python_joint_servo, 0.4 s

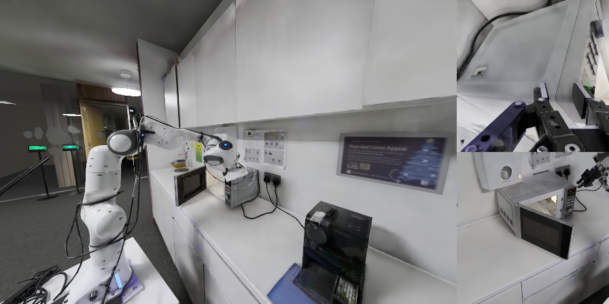R joints 7 8 -35 -108 53 130 -110, 658 -212 257, 62 30 -73, -69 65 -32, 32. Camera -68 -763 562, 76 63 -14, 64 -77 -1
arm.servo_j([0.119, 0.132, -0.611, -1.878, 0.928, 2.264, -1.920])
arm.gripper.move(0.032)

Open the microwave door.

arm.servo_j([0.203, -0.021, -0.561, -1.994, 0.669, 2.235, -1.789])
arm.gripper.move(0.033)
